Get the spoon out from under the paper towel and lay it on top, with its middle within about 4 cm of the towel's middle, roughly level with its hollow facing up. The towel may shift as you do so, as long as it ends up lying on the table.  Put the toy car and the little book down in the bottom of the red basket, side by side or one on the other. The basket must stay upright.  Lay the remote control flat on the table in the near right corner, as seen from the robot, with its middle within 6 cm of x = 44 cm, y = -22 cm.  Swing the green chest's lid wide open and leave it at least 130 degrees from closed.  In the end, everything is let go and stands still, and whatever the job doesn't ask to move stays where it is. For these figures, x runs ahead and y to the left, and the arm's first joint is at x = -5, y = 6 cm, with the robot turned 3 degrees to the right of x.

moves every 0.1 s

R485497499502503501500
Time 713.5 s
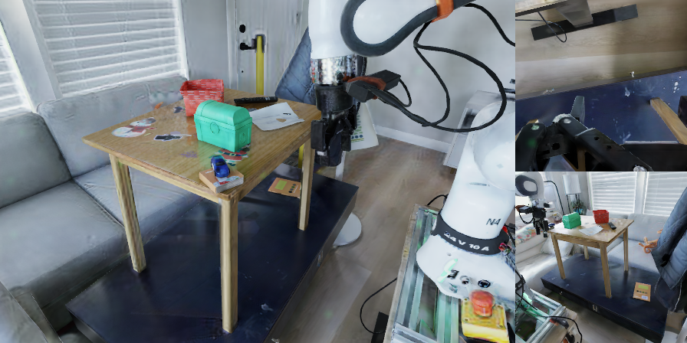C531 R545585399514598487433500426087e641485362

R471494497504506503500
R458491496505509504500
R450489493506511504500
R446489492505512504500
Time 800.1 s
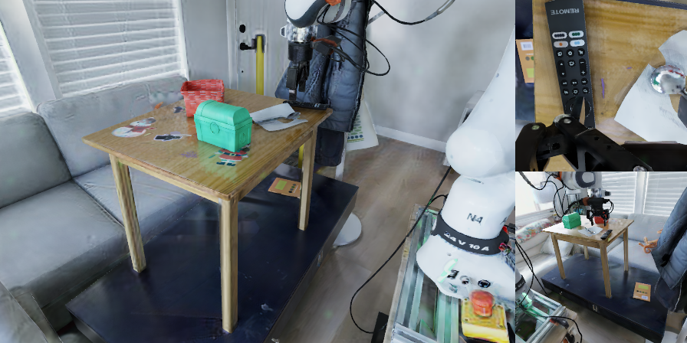C531 R531578490501600502458503409087e603482397

R468475471498502501500
R467474470498502501500
R463473466497502501500
R468475472497502501500
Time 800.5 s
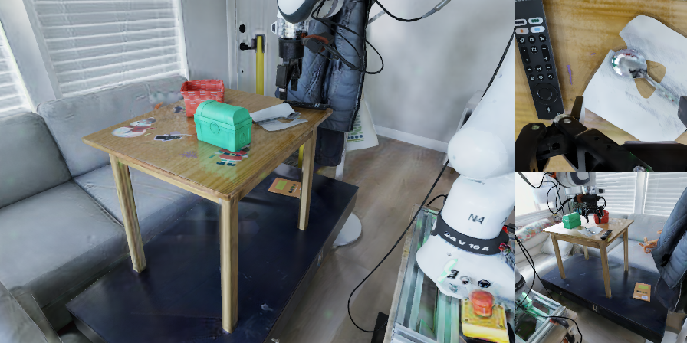C531 R523574482501600502456503410087e602482394

R467475471497502501500
R466474470498502500500
R463473467498503500500
R468475472498502500500
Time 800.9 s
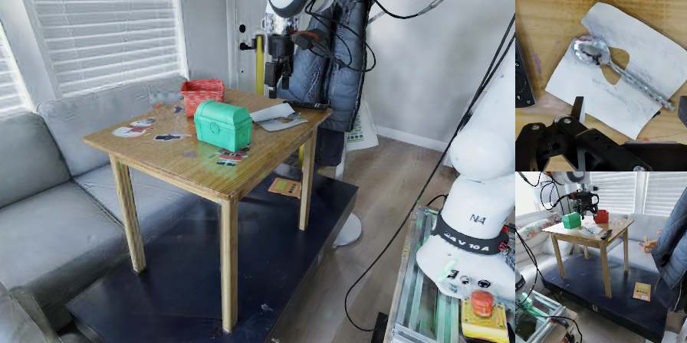C531 R515571473501600502453502412087e602482392

R468474471498502501500
R467474471498502500500
R464473467497502500500
R469475472497502500500
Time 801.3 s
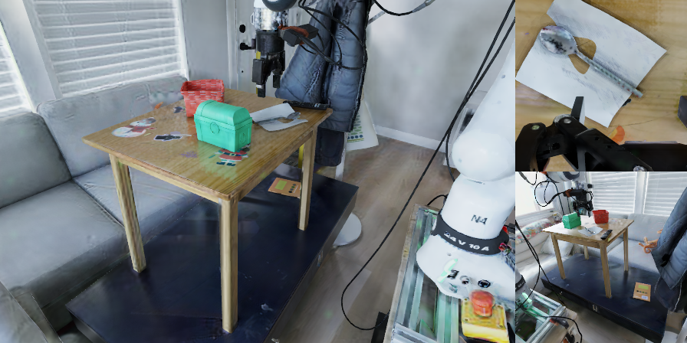C531 R508568465501600502451502413087e601482390

R467477471497502500500
R465478470497502500500
R461479466497502500500
R465481472497502500500
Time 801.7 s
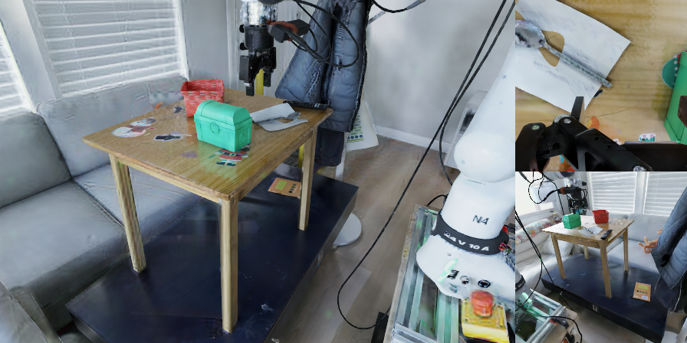C531 R500564456500600502449502414087e600482389

R464484471497502500500
R463487471497502500500
R461488469497503500500
R466489474497502499500
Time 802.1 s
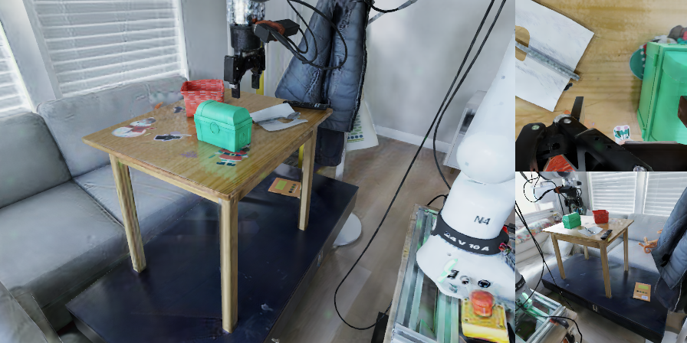C531 R492563448499600502446501416087e597482390

R469490477497502499500
R472491481
R474492484
R477492485499501499500
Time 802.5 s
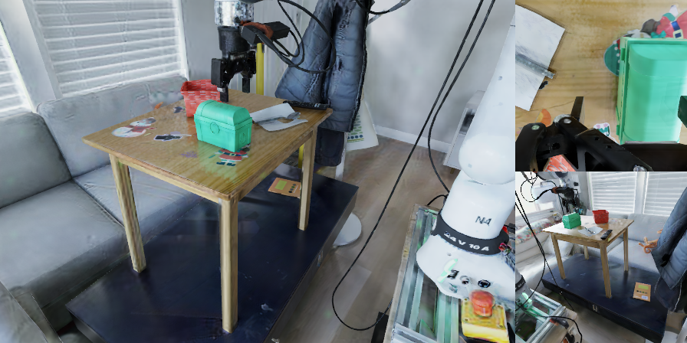C531 R486564442499600500445500417087e595483391

R479492488
R482491490
R483490492
R483490493
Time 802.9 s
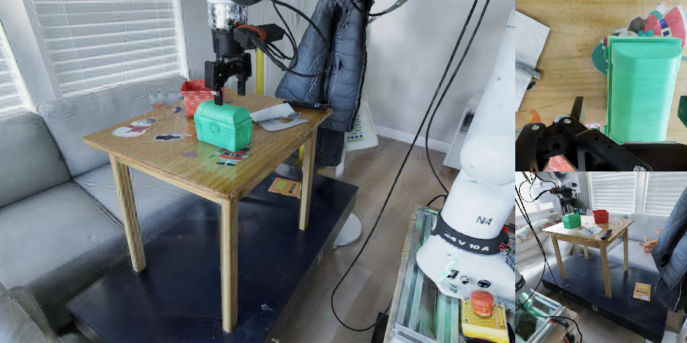C531 R483565438499600500444500417087e593484391

R483490493
R483491492499500499500
R485490494
R487490496
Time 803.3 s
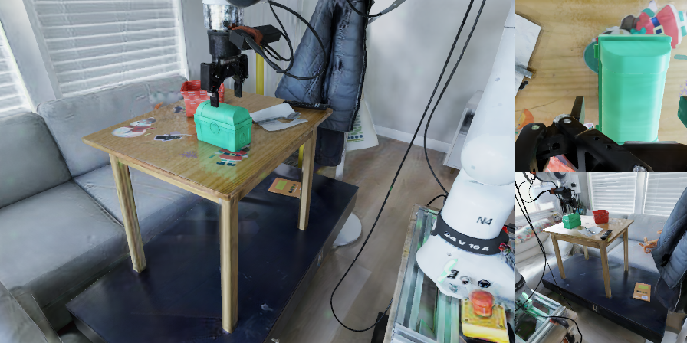C531 R481565437499600500443500418087e592484392

R489489498
R490489499
R491489499
R491489499
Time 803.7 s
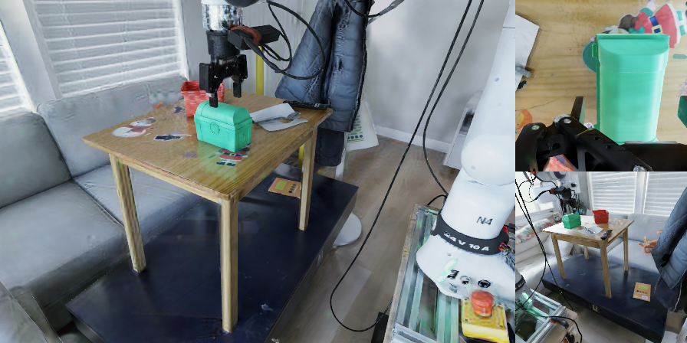C531 R480565436500600500443500418087e592484392

R491489499
R492489501
R494491501
R497494501
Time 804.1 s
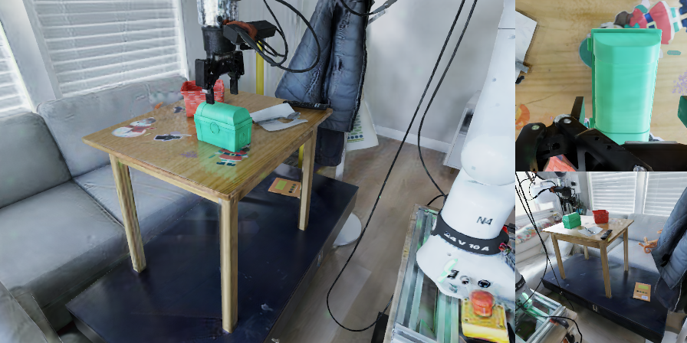C531 R478563436500600499444500417087e590485394

R499497501
hold
hold
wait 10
R501516500
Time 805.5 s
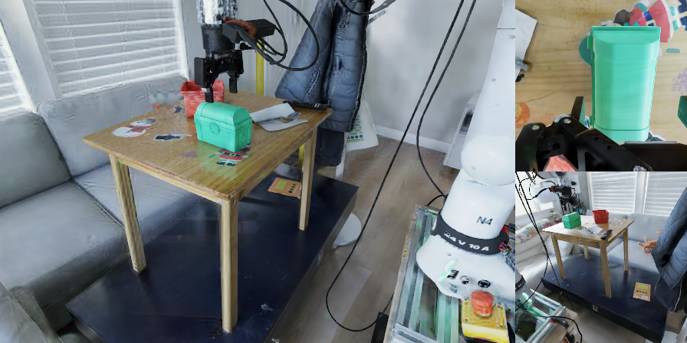C531 R478563436500600499444500417087e590485394

R501530501501501501500
R500535502
R498533503
R498527503
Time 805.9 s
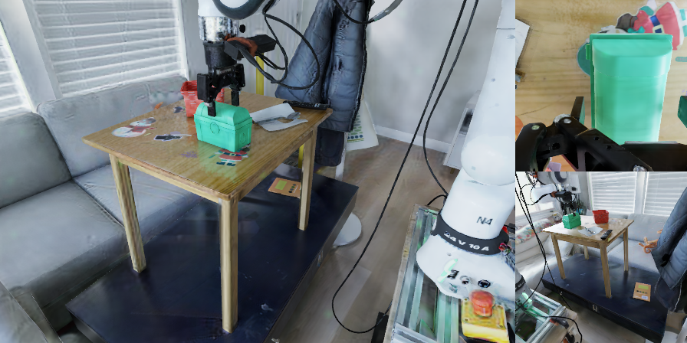C531 R479572436501600499443500418087e589485394

R497518504
R496512504
R496507505
R496504505
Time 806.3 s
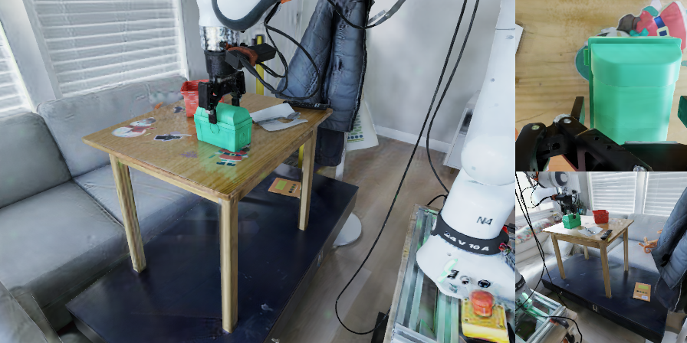C531 R479576436501600500443500418087e589486394

R496502505501501502460
R495501505501501502460
R495501504501501502460
R495501504500501502460
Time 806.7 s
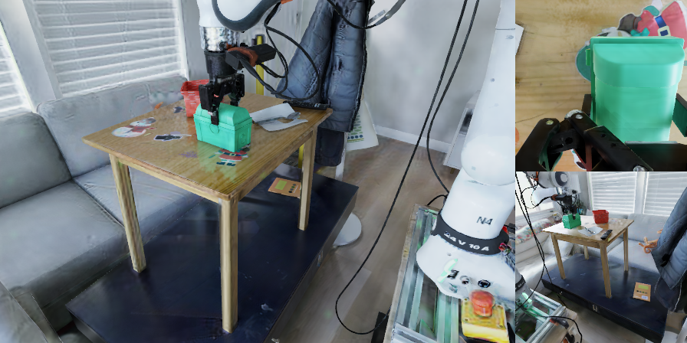C531 R479576436501600500443501418073e589486394

R495501504500500502460
R496501503500500501460
R498501501
R498501500
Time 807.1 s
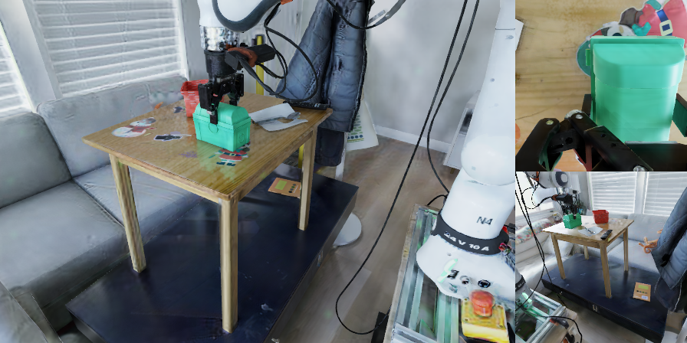C531 R479576437500600500443500418073e589486395

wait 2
R499499499496500503490
R499497499492500506490
R500495499486499509490
R502493499482499512490
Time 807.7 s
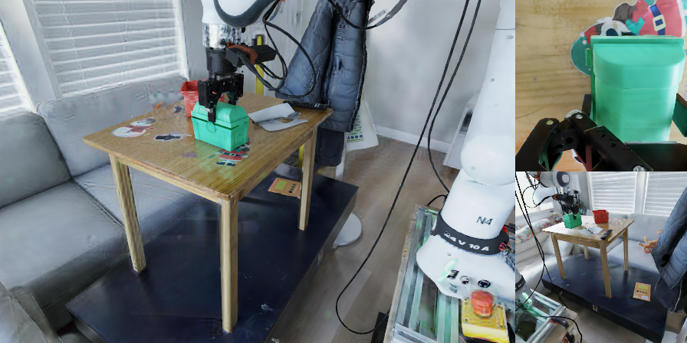C531 R477575437494600493442491419073e590486395

R505491499480498514490
R507490499479498515490
R509490499478498516490
R509490498478498516490
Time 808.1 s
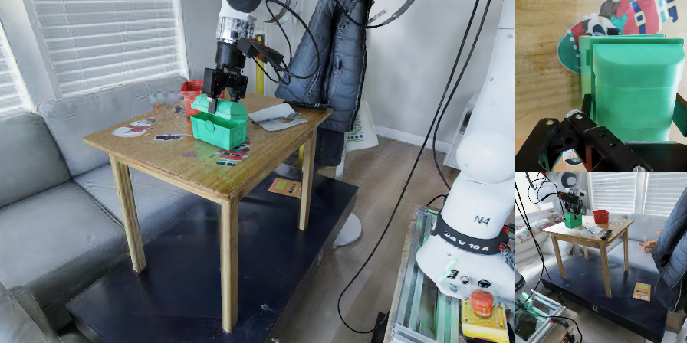C531 R477572438479594472445465424073e592485397

R510490498478498516490
R511490497478497516490
R512489496477497516490
R511489495477496517490
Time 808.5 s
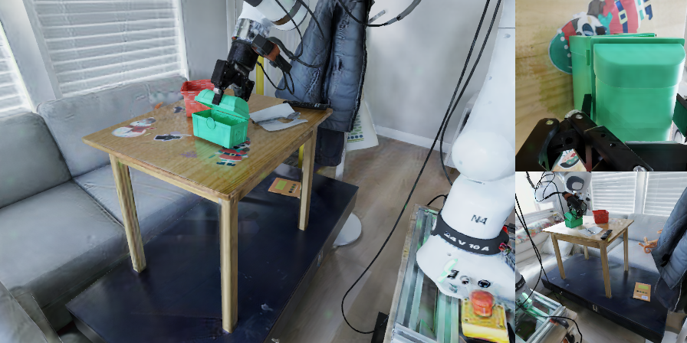C531 R478570440465581454451442435073e594486400

R510490495476496517490
R509490495476496517490
R509490496476496517490
R509490496476496517490
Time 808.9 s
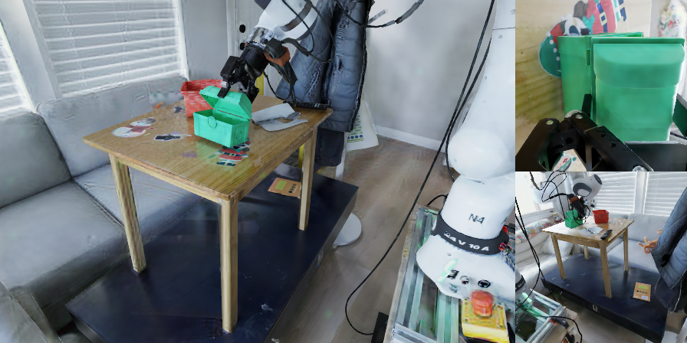C531 R480568442453563438463422450073e594487406

R508491496475496518490
R508491497475496518490
R507492498475496518490
R507493499475496518490
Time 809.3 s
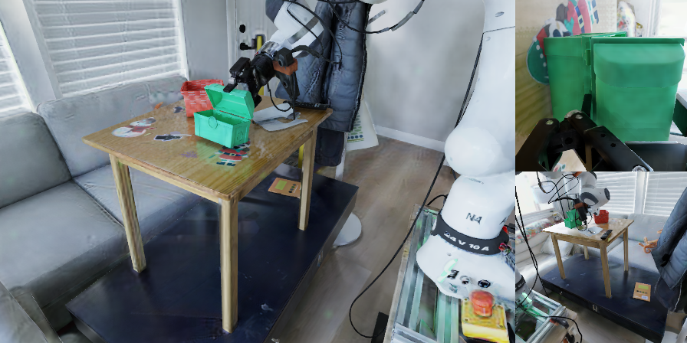C531 R482567443445539426477408469073e594491413

R507494500478497517490
R507494500480497515490
R505496498486497511490
R504496496491497507490
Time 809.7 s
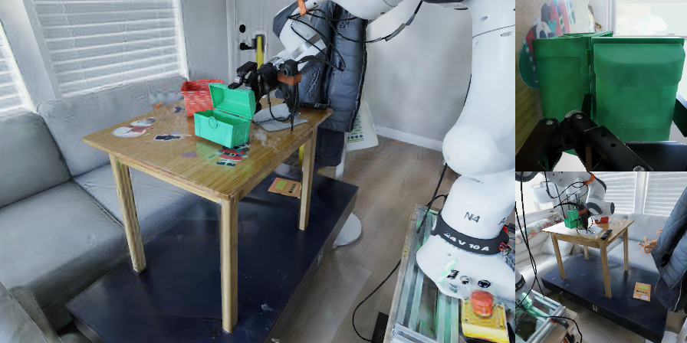C531 R483566444441518421490402486073e593495421

R503497495495497504490
R502497494498497502490
R502497494498497502490
R502497494498497502490
R502497494498497502490
R502497494498497502490
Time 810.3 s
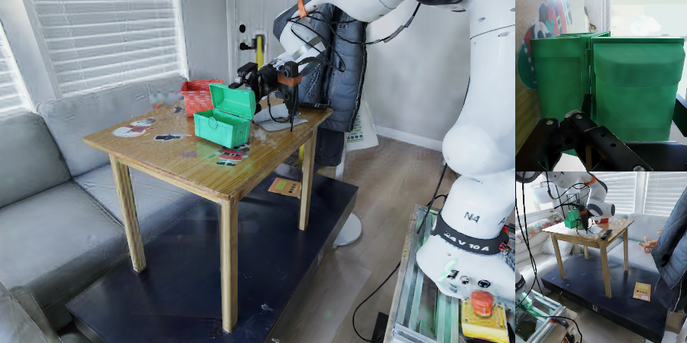C531 R483566444441516421491401487073e593496422

R502497494498497502515
R502497494498497502515
R502497494498497501515
R502496495499497502508
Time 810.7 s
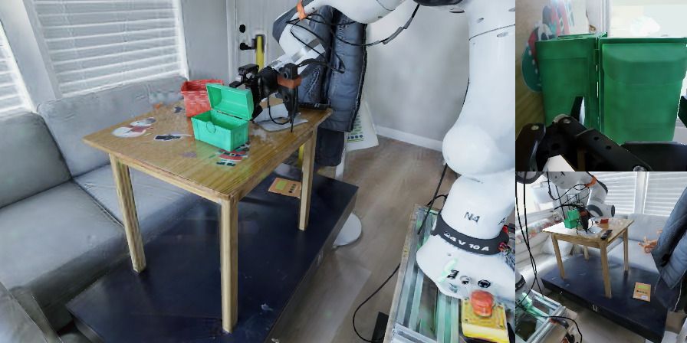C531 R483567444442515420490401488088e593496423

R502492496499498502500
R502490498
R502491500
R502493502
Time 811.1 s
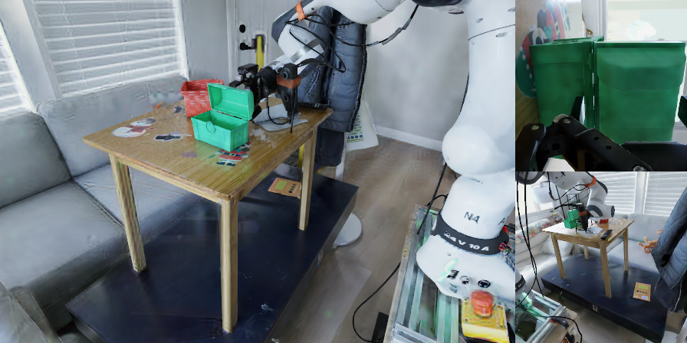C531 R483566443443513419492401489088e593497423

R502496502
R502498501
R502499499
R497502494506500496500
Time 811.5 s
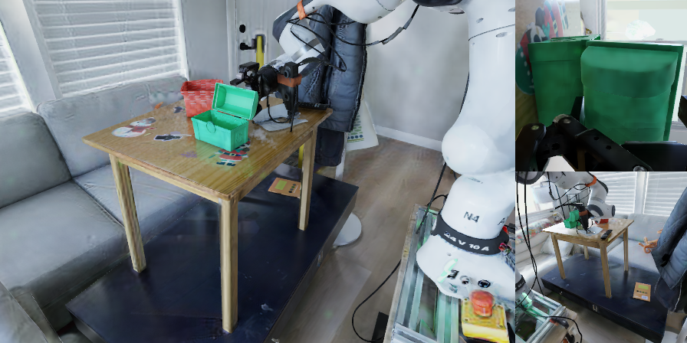C531 R483565443443513419493401489088e593496423

R493505489512499492500
R492510489518500488500
R490514491522501485500
R495515497523502483500
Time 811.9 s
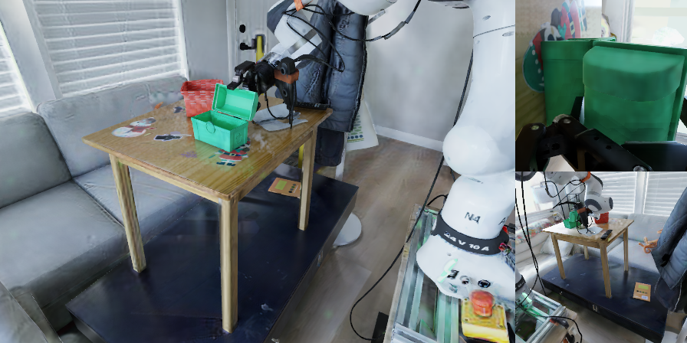C531 R482568441447531421485405473088e593494418

R501515503523503482500
R508514513520504484500
R513513520518505485500
R517511526513505489500
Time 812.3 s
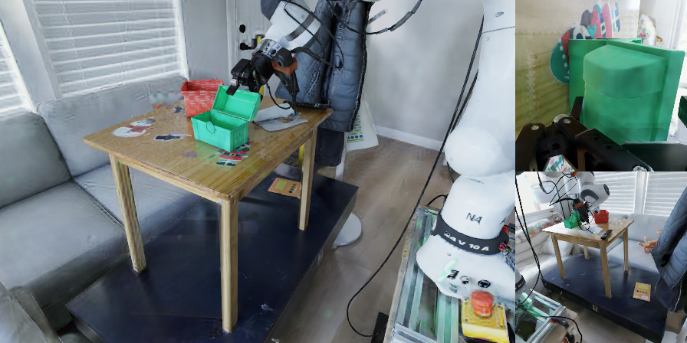C531 R484570444453554430473416454088e594490412

R518509529510505491500
R518507530506504494500
R517506532503504496500
R516500532504503495500
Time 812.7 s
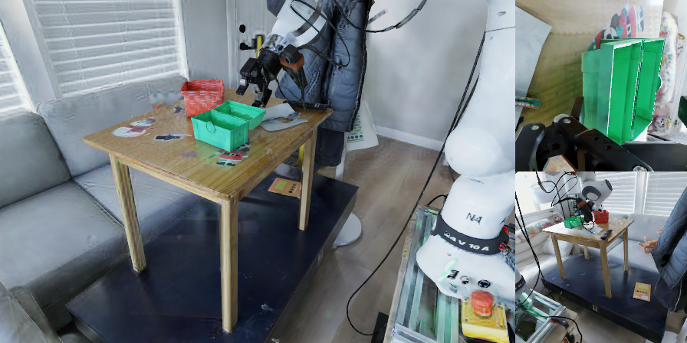C531 R491572453455561435468421448088e595489411

R517495533506502494500
R512483525507501493500
R507472517507502492500
R504464510507502492500
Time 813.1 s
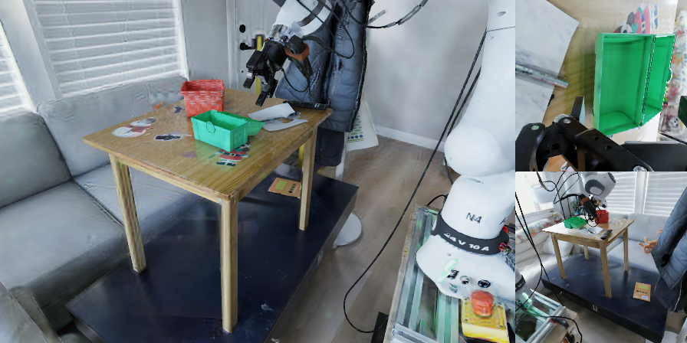C531 R496568460458568440464427442088e596489411

R503459506508502492500
R500470503506502494500
R498483500503502495500
R497495499500502497500
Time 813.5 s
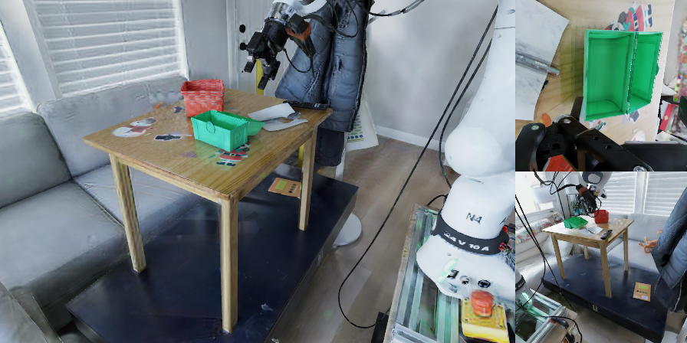C531 R497558462461574445461433438088e598487407

R497502500499502497500
R497504500498502498500
R497504500498502498500
R497503500
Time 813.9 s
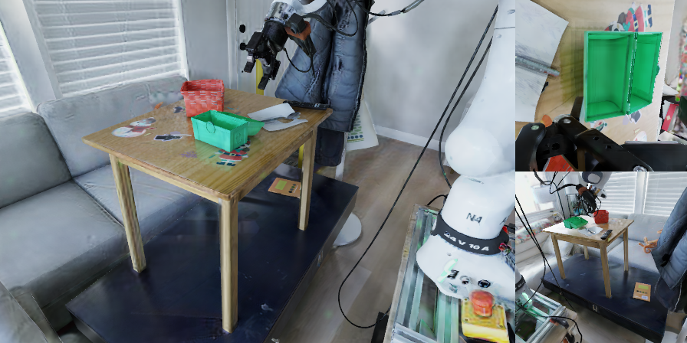C531 R497559461461574445459433438088e597487407

R497502501
R498501501
R498499501
R498498501
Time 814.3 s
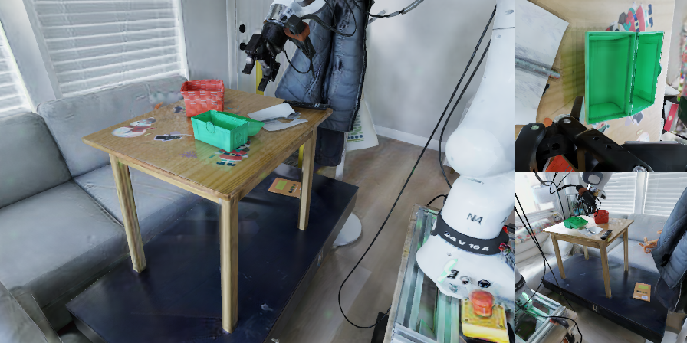C531 R496560461461574445458433439088e597487408

R499498501
hold
hold
hold
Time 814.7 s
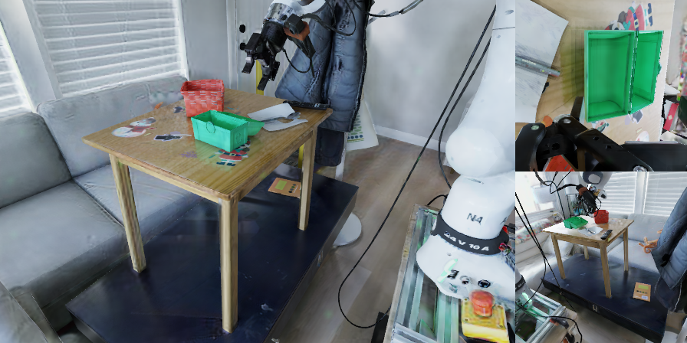C531 R496559462461574445458433439088e597487408

hold
hold
hold
hold
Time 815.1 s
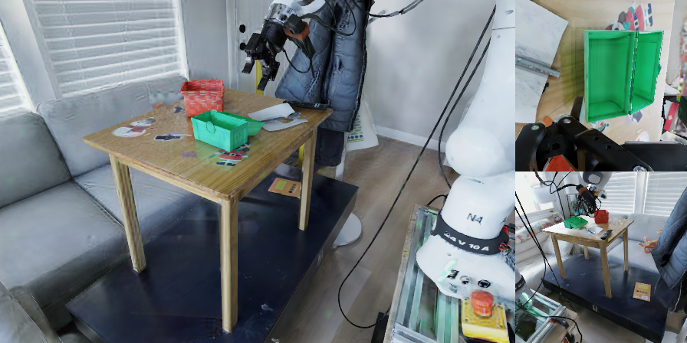C531 R496559462461574445458433439088e597487408

hold
hold
hold
hold
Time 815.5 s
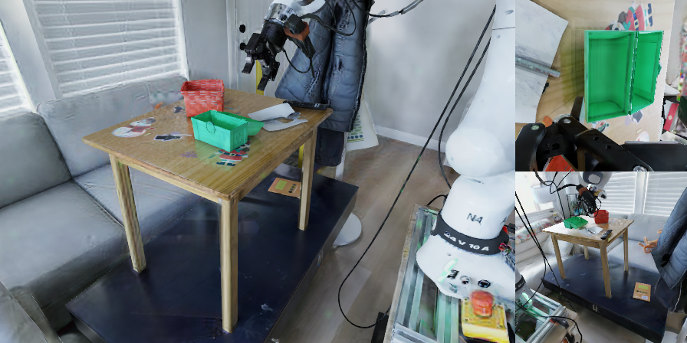C531 R496559462461574445458433439088e597487408

hold
hold
hold
hold
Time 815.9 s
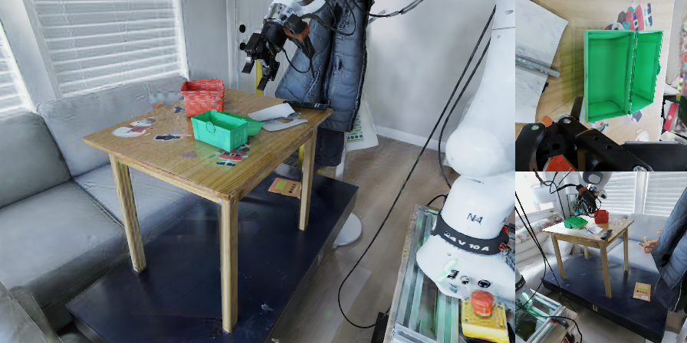C531 R496559462461574445458432439088e597487408

done
